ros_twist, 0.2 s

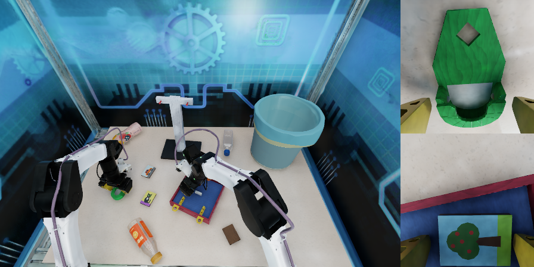R 386 -7 38, 19 26 -95, 81 -59 0, 74. L 358 323 24, -20 1 -98, -20 -98 3, 74. Camera -42 -63 807, 69 3 -72, 2 -100 -1

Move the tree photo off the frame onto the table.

right_twist: {linear: {x: 0.000, y: 0.000, z: 0.000}, angular: {x: 0.00, y: 0.00, z: 0.00}}
right_gripper: {position: 0.075}
left_twist: {linear: {x: 0.002, y: 0.001, z: 0.000}, angular: {x: 0.00, y: 0.00, z: 0.00}}
left_gripper: {position: 0.074}
